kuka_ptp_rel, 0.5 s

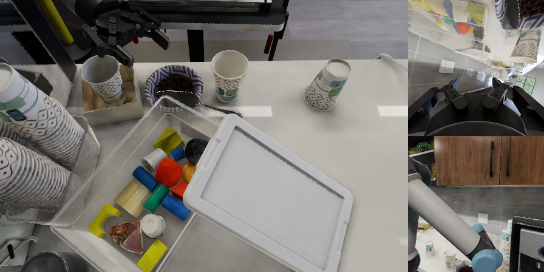R joints -237 -81 125 -76 -18 13, 493 -85 222, 65 74 -17, -75 60 -29, 85. Camera 848 20 579, -45 -1 -89, 0 100 -1

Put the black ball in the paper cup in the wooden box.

PTP_REL {A1 9.26, A2 -0.26, A3 -7.60, A4 -12.31, A5 -14.04, A6 12.40}
GRIP(85.0)
